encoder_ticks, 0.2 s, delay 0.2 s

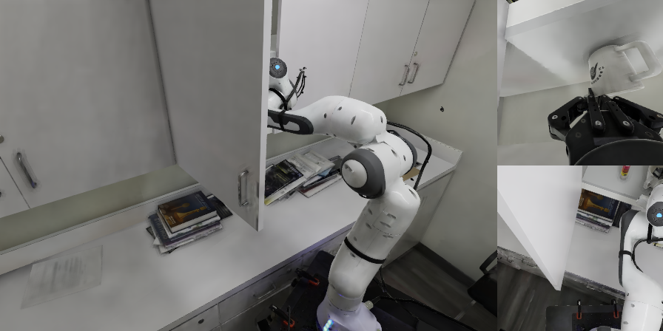R joints 1 -10 -21 -104 -21 151 29, 639 -269 632, 72 -40 -56, 56 81 14, 10. Camera -58 636 1056, 48 -67 -56, -81 -59 0
2064,1935,1807,860,1807,3765,2377,10

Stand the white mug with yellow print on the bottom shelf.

2062,1929,1808,838,1791,3793,2398,0
